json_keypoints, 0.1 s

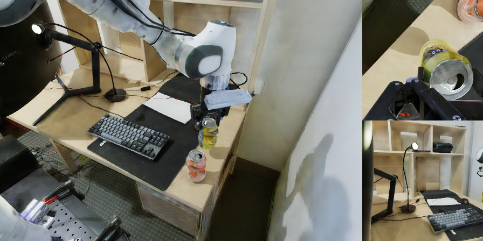R 592 -223 148, -3 0 -100, -77 64 2, 66. Camera 83 -451 629, 64 44 -64, 56 -83 -1
{"arm": {"points": [595.8, -222.9, 268.4, 625.2, -250.6, 147.5, 559.2, -195.6, 149.4]}}

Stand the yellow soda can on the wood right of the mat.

{"arm": {"points": [601.4, -228.2, 245.1, 634.6, -254.3, 124.9, 567.4, -201.3, 125.3]}}
